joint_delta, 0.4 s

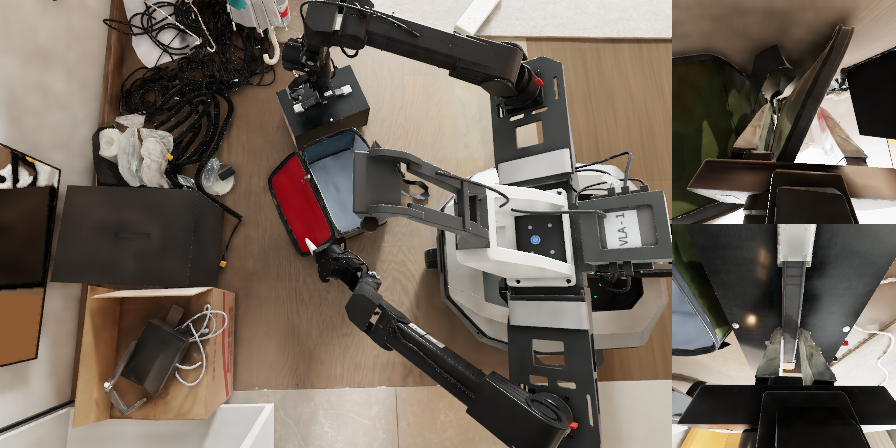R joints -20 131 -92 10 15 -39, 372 -476 159, -3 3 -100, 39 -92 -4, 19. L joints -32 173 -118 -52 -5 -127, 386 -53 76, 55 -62 -56, 83 45 31, 59. Camera 328 113 1193, 0 -18 -98, -100 -1 0

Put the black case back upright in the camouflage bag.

R495494495499497499481 L500500500500500500501
